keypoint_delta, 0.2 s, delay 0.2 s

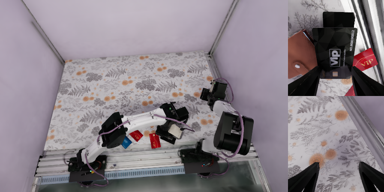R 389 834 490, 20 71 68, 96 0 -29, 65. L 92 858 259, -1 100 -1, -39 -1 -92, 53. Camera 912, -2 87 50, 100 2 0

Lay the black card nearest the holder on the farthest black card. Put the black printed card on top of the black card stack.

R500500500495500501504500499 L513519488506500513492500487
